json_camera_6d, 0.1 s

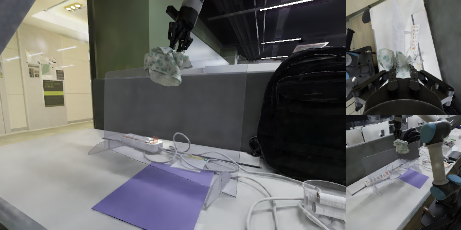R 8 -251 666, -35 93 11, 60 13 79, 34. Camera 295, 1 -99 -13
{"arm": {"position": [0.008, -0.251, 0.666], "rotation": [-0.721, -0.345, 0.601, 0.598, 0.129, 0.791], "gripper": 0.034}}

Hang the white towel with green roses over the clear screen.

{"arm": {"position": [0.008, -0.251, 0.666], "rotation": [-0.721, -0.345, 0.600, 0.597, 0.129, 0.792], "gripper": 0.000}}
